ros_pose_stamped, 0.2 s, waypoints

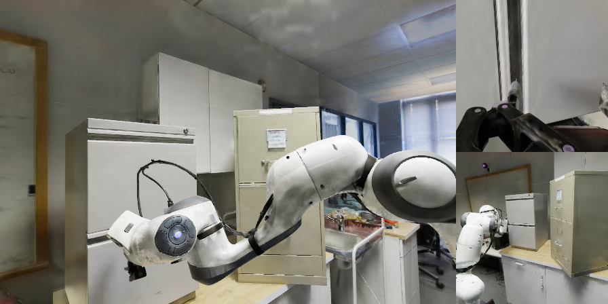R 747 366 296, 93 4 -35, -35 0 -94, 88. Camera 46 515 552, 80 -60 3, -60 -80 -3
pose: {position: {x: 0.7471, y: 0.3663, z: 0.2963}, orientation: {x: -0.589, y: 0.574, z: -0.391, w: 0.413}}
gripper: {position: 0.0876}

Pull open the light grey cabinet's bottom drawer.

pose: {position: {x: 0.7532, y: 0.3693, z: 0.3003}, orientation: {x: -0.590, y: 0.568, z: -0.398, w: 0.414}}
